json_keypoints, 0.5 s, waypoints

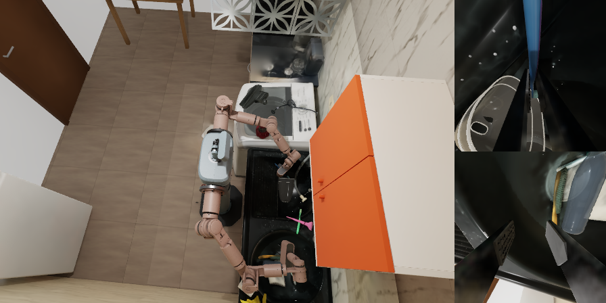R 461 -436 24, -13 24 -96, -2 -97 -24, 45. L 507 160 -110, 9 12 -99, 65 74 15, 8. Camera 112 -526 1826, -4 39 -92, 100 9 0
{"right": {"points": [477.1, -464.7, 139.2, 461.7, -404.2, 31.7, 460.3, -467.4, 16.0]}, "left": {"points": [497.0, 146.1, 8.9, 516.7, 170.8, -107.7, 498.3, 149.8, -111.9]}}

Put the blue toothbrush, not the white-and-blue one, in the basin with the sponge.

{"right": {"points": [474.4, -467.7, 135.5, 458.8, -407.6, 28.0, 457.4, -469.4, 12.5]}, "left": {"points": [496.9, 144.9, 33.4, 514.1, 166.4, -83.8, 501.1, 151.5, -86.7]}}
